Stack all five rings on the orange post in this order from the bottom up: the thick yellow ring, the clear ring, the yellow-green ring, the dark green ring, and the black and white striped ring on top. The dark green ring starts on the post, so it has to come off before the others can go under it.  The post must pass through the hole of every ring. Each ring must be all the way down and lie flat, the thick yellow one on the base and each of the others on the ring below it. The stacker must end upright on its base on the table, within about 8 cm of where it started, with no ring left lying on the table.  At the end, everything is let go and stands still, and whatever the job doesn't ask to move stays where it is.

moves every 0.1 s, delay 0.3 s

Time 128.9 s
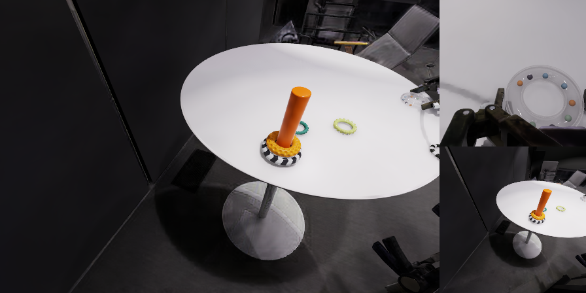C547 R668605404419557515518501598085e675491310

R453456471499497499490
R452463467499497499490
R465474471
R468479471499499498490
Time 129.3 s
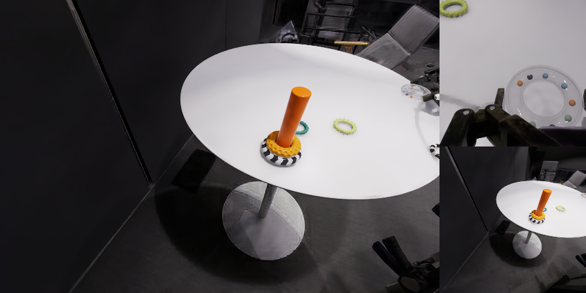C547 R660594402418556512515500599085e671484308

R467480472500499498490
R462479471501498498490
R468481476
R466479476501499498490
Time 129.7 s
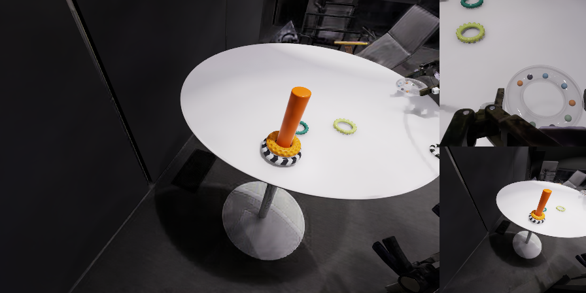C547 R649588396417555509511502599085e666474305

R464478475501499498490
R460477474501498498490
R468480477502499497490
R467480477502498497490
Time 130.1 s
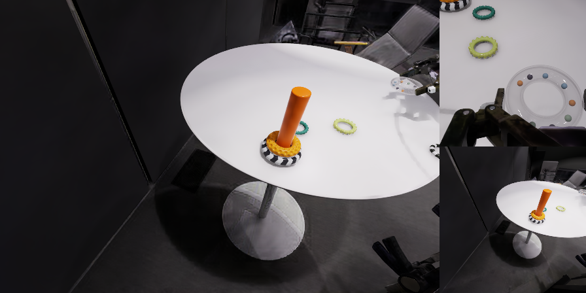C547 R639584392417555506508502600085e661468302

R465478475502498497490
R461477473501497498490
R469481477501498498490
R468480477501498498490
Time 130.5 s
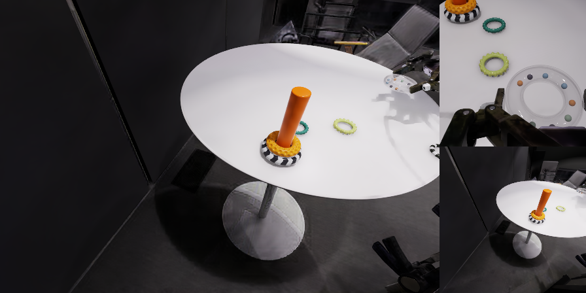C547 R629579387417555503504502600085e657463298

R467479477501498497490
R463476475501498497490
R470480478501499497490
R468478477500499497490
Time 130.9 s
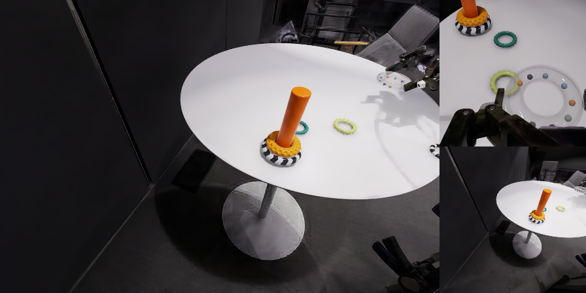C547 R619575382416555499499501600085e654458295

R467477476500499497490
R464475475499499497490
R471479479500499497490
R470478478500499497490
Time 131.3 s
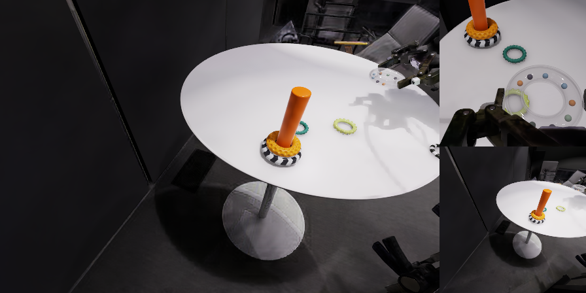C547 R609570378416555496495500600085e651454291

R469477477500499497490
R465475475499499497490
R472479479499500497490
R470479478500499496490
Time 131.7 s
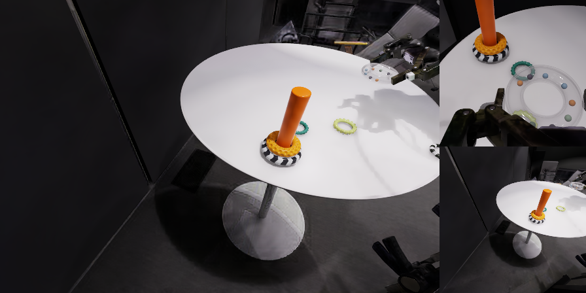C547 R599564373417555492490500600085e648451286

R469479478500499496490
R465478475500499497490
R472482479500500497490
R470483478500500496490
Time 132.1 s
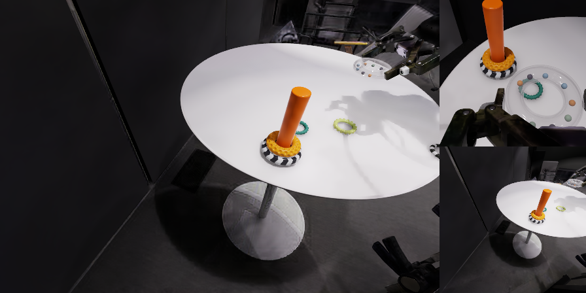C547 R589559369417554489486500599085e645448282

R469484477500499496490
R464483475500499497490
R471486479500500497490
R470488478500500497490
